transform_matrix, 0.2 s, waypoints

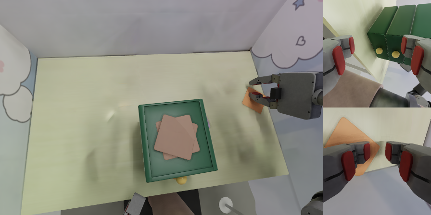R 508 -421 25, 48 1 -88, 88 2 48, 40. L 139 136 91, 75 -50 -44, 36 -24 90, 106. Camera 285 102 629, 26 -14 -95, -11 -99 12
right matrix: -0.021 0.879 0.477 0.508 1.000 0.020 0.007 -0.421 -0.003 0.477 -0.879 0.025; gripper: 0.040
left matrix: 0.554 0.363 0.749 0.139 0.832 -0.242 -0.498 0.136 0.000 0.900 -0.436 0.091; gripper: 0.106

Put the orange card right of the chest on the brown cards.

right matrix: -0.020 0.879 0.476 0.507 1.000 0.019 0.007 -0.421 -0.003 0.476 -0.880 0.022; gripper: 0.037
left matrix: 0.555 0.371 0.745 0.136 0.832 -0.242 -0.500 0.135 -0.005 0.897 -0.442 0.089
